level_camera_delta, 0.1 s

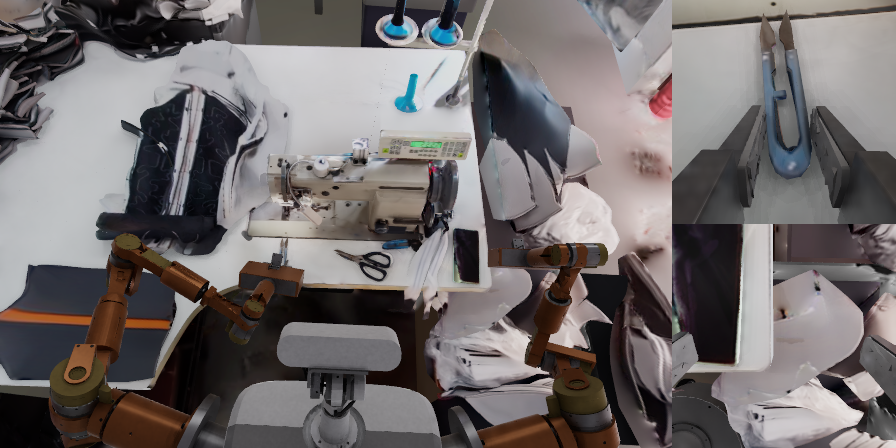R 485 1131 416, 2 96 29, 100 0 -4, 84. L -134 1218 438, 12 74 66, 99 -1 -17, 21. Camera 1235, 2 91 42, 100 -2 0

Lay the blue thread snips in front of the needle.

R500500500500500500499 L500500500500500500525
